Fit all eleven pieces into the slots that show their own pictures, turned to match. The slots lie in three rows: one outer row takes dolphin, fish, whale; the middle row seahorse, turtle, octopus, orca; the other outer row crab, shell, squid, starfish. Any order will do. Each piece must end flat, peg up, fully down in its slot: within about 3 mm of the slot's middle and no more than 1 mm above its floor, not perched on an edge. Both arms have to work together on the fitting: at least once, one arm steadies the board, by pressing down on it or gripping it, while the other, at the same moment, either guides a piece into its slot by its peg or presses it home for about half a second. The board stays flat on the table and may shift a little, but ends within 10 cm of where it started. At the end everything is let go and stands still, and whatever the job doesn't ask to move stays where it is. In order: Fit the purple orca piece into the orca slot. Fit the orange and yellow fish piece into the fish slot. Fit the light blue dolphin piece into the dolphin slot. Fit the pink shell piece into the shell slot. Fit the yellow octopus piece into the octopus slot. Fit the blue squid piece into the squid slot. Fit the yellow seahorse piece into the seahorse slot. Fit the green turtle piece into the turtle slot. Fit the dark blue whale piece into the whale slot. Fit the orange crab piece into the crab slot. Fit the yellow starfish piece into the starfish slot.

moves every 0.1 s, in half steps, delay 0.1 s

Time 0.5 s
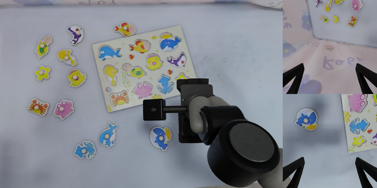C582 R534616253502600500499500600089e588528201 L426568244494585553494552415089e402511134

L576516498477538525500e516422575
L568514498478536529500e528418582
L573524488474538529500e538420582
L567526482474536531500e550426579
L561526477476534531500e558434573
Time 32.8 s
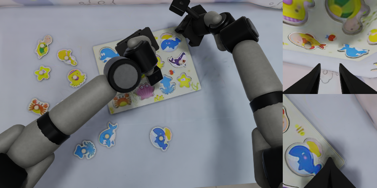C582 R538648321455586523546500589000e562567227 L497638304473589537420501440031e443583222

L450494497492462494500e486488507
L446488503494462496500
L446490501494462494500
L450488503494460492500
L450490501495460490500e477478511
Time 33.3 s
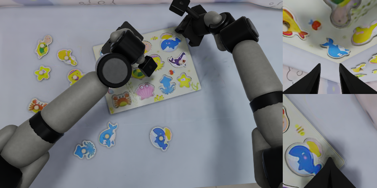C582 R538648321455586523546500589000e562567227 L487638301469593521444500417031e440582222

L450490501497460490500e469462518
L444482507500462494500
L444484507500462494500
L448488501498462492500e473468513
L448488501498462492500e473470511
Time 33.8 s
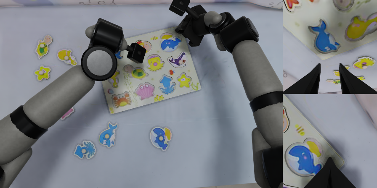C582 R538648321455586523546500589000e562567227 L477639299475597506475500403031e435578224

L448482507500462492500
L448484507503460490500
L452484505503460488500
L454488502503462488500
L454492498503462488500e472482501
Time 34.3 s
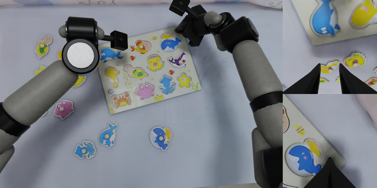C582 R538648321455586523546500589000e562567227 L466638298483599499507500400031e430575224

L452494495503460488500e470478500
L446486505507460490500
L453480510509462490500
L458482508509464490500
L470490504504478494500e480482501
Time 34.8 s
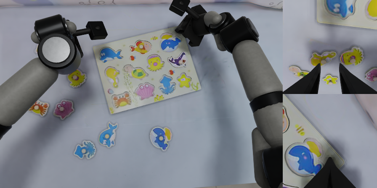C582 R538648321455586523546500589000e562567227 L456638296495600497540499408031e424574222

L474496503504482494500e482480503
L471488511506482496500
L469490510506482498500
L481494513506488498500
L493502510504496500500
